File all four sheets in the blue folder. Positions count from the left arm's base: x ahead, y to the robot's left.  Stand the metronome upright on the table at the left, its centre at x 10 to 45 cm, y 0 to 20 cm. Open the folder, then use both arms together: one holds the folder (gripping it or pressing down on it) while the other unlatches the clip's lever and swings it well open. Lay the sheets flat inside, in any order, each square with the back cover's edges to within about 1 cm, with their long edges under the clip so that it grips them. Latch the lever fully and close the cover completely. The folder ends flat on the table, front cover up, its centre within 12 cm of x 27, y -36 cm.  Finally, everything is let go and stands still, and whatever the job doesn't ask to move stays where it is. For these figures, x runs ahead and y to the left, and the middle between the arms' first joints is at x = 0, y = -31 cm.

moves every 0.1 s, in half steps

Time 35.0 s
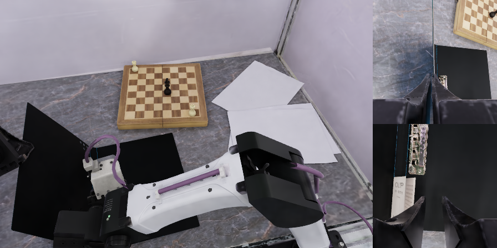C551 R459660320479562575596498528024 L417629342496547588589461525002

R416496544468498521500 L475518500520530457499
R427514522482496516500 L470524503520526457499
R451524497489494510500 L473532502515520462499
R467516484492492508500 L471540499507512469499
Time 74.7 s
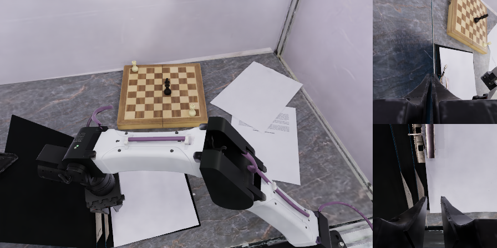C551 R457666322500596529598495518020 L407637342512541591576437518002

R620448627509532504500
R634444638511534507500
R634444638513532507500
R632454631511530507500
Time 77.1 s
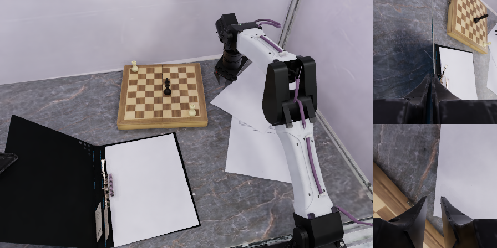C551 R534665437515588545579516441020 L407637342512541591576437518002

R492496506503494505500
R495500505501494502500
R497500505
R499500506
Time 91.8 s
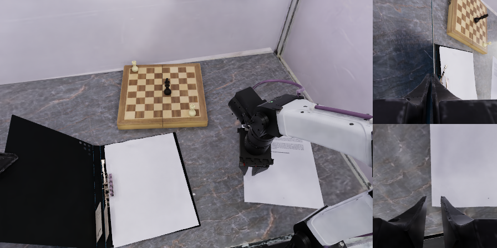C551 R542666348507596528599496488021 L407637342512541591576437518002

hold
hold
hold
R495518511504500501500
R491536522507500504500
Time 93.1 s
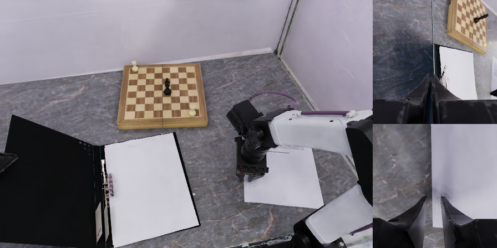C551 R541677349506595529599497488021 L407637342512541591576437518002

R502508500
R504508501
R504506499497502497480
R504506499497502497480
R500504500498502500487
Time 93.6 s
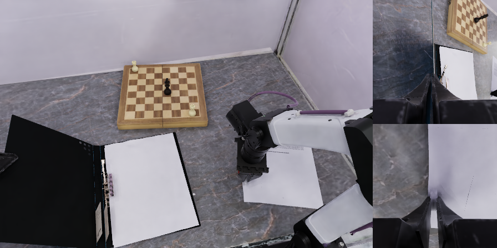C551 R542677349507595529599496488008 L407637342512541591576437518002

R500504500498502500493
R500504500498500500493
R500504500498500500493
R501504496496500499493
R504504491494502499493
R507490487493502496493
R510476482491504496493
R501458469491504496493
R489442458493506496493
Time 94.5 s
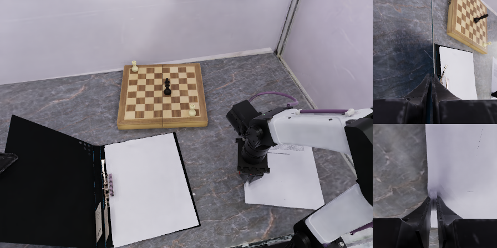C551 R542676347509596525599494488008 L407637342512541591576437518002

R452434443500500500493
R419432432507492504493
R393448432507484504493
R381466439507482504493
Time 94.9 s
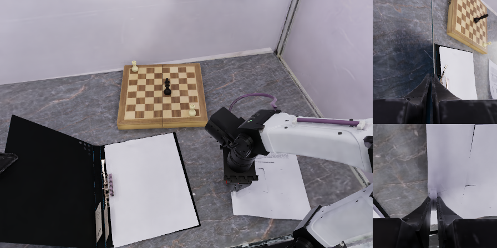C551 R529669336504596527600496498008 L407637342512541591576437518002

R374476458506484501493
R370486468505484497493
R369488471505486497493
R370486468505486497493
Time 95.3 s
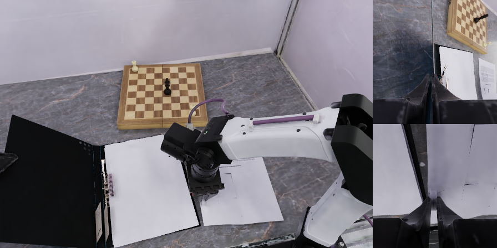C551 R507669329500596527599497511008 L407637342512541591576437518002

R373486462505488497493
R376484461505490495493
R377490465505492495493
R378496467503492495493
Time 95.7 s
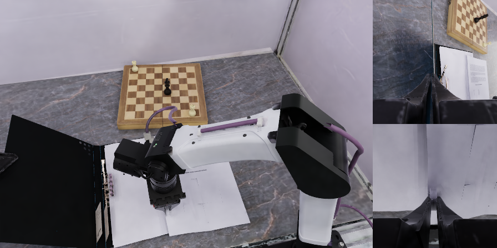C551 R485670322498596527598497520008 L407637342512541591576437518002

R382504479503494495493
R383510489503496495493
R404506496505498497493
R426500501506500499493
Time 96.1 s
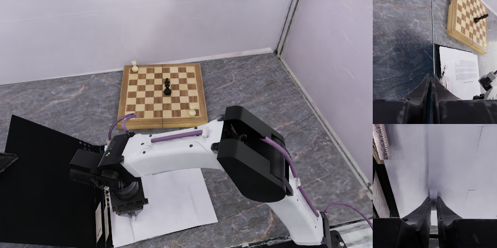C551 R465674321496596527597497523008 L407637342512541591576437518002

R467490499507500497493
R488480499507500497493
R502480499505500497493
R504482499505500497493
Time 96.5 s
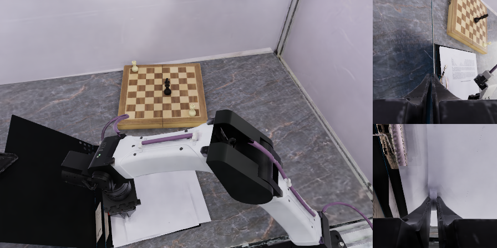C551 R462674321496596527597497523009 L407637342512541591576437518002

R502482499
R502482500
R502482500
R500486500
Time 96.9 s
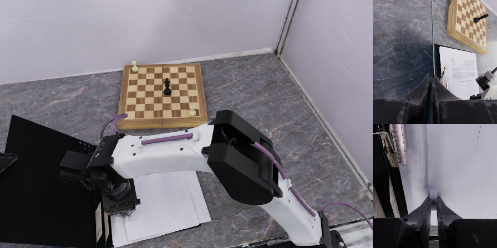C551 R462673321497596529597496523009 L407637342512541591576437518002

R502492500
R500492500
R498494500
R498494500
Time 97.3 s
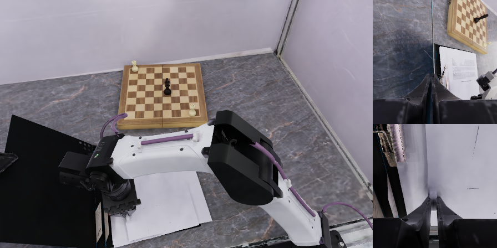C551 R462673321498596529597495523009 L407637342512541591576437518002

R496494499
R496494499
R496494501
R496494501
R496494499
R498496500
R498496500
R498496500
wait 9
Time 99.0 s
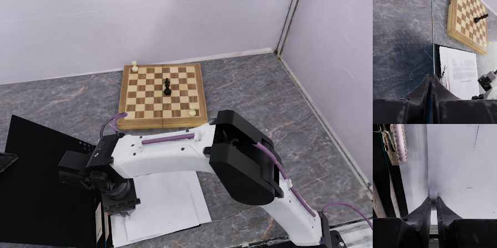C551 R462672321497596529597496523009 L407637342512541591576437518002

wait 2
R495506497499502498493
R489508495499504496493
R473510494
R465518490499502494493
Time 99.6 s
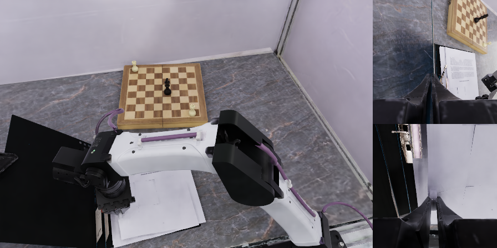C551 R458668320493595530598500522009 L407637342512541591576437518002

R468540488498502489493
R476556488497500485493
R491556494497500485493
R503548497499500487493
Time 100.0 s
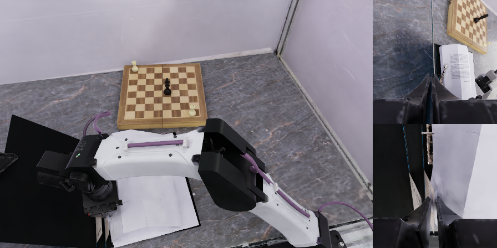C551 R452669319492595530597501523009 L407637342512541591576437518002

R512540501499502487493
R514536501499502487493
R514536501499502487493
R512538501499502487493
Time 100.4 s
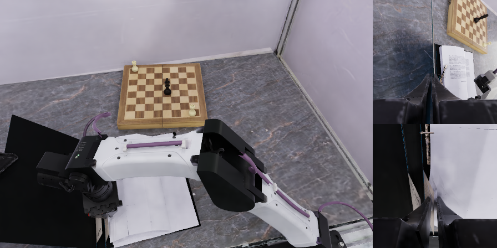C551 R452670319494595530597499522009 L407637342512541591576437518002

R512534501498500489493
R510528502500500492493
R506512501
R503502503
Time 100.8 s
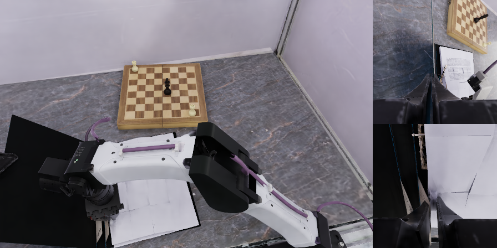C551 R453674319498596529597496522009 L407637342512541591576437518002

hold
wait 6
R504494501
R508488502500500502493
R517488506
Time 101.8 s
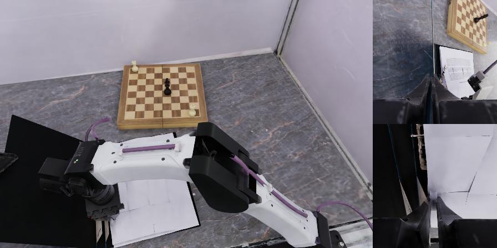C551 R454675319499596529597495522009 L407637342512541591576437518002

R524488510501500504493
R526480512500500508493
R528476513502498509493
R523484514501500506493
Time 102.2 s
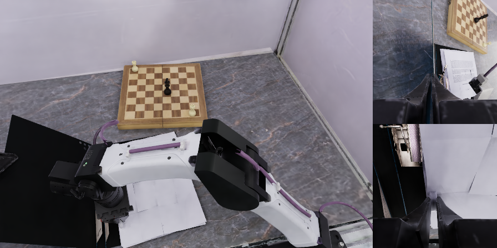C551 R459676318500596529597493522009 L407637342512541591576437518002

R515492514501500506493
R507490514
R504488511
R504488511
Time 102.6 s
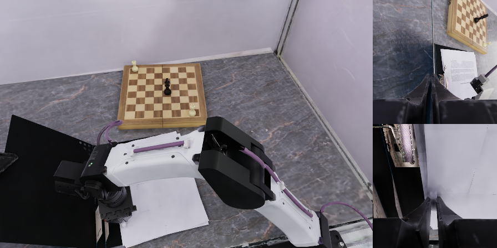C551 R460677318499596529597494522009 L407637342512541591576437518002

R504486511
R504486511
R504486511
R504488511
